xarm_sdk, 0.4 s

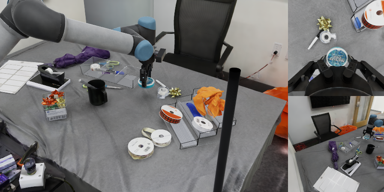R 756 -233 92, 0 0 -100, -94 -34 0, 74. Camera -243 -936 837, 67 48 -56, 58 -81 0
arm.set_servo_cartesian([756.2, -233.3, 91.7, 179.8, 0.1, -70.1])
arm.set_gripper_position(740)

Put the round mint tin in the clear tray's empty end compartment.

arm.set_servo_cartesian([759.4, -229.8, 96.7, 180.1, -0.2, -69.4])
arm.set_gripper_position(341)
